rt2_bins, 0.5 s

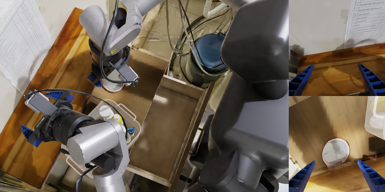R 430 -2 34, 0 0 -100, 33 94 0, 98. L 535 227 148, 81 -10 -57, -14 -99 -2, 102. Camera 146 366 1112, 13 -30 -95, -91 -41 0

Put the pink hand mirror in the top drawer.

0 127 127 95 128 128 128 9 128 128 128 128 128 128 0
